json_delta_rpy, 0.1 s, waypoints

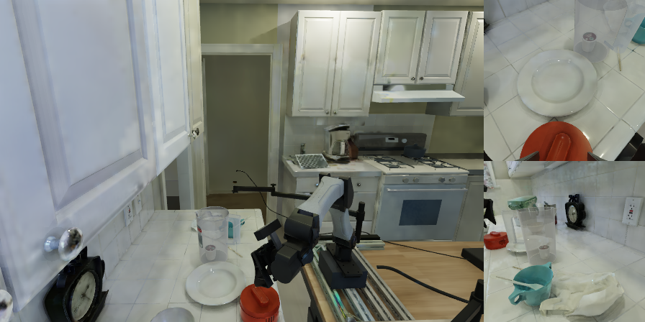R 362 231 334, 58 -55 -60, -69 -72 -1, 58. Camera 464 861 871, -6 -96 -26, -100 6 0

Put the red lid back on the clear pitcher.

{"arm": {"position": {"x": -3.4, "y": 3.7, "z": -6.3}, "rotation": {"roll": -1.5, "pitch": 0.4, "yaw": 0.6}}}
